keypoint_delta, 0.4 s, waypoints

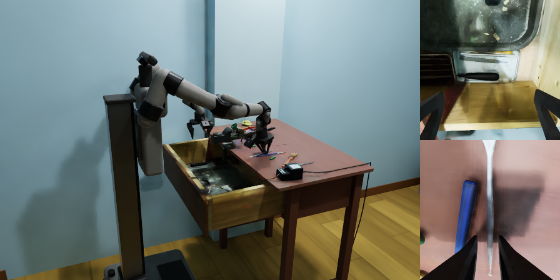R 283 709 1772, 21 97 12, -55 1 83, 21. L -53 679 1931, 2 100 1, -93 2 -35, 89. Camera 722, 0 34 94, 100 0 0

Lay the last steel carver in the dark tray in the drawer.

R500504501489501522512499487
